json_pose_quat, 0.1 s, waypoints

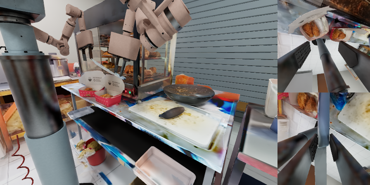R 320 -228 239, -15 22 -96, 44 -86 -27, 26. L 372 200 303, -8 -25 -97, 23 -95 23, 66. Camera -74 -723 335, 71 63 -31, 67 -75 0
{"right": {"position": [0.320, -0.228, 0.239], "rotation": [0.127, -0.963, -0.234, 0.045], "gripper": 0.026}, "left": {"position": [0.372, 0.200, 0.303], "rotation": [0.120, 0.985, 0.109, -0.053], "gripper": 0.066}}

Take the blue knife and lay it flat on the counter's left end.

{"right": {"position": [0.304, -0.107, 0.251], "rotation": [0.149, -0.906, -0.396, -0.028], "gripper": 0.000}, "left": {"position": [0.359, 0.095, 0.319], "rotation": [0.093, 0.934, 0.332, -0.094], "gripper": 0.052}}
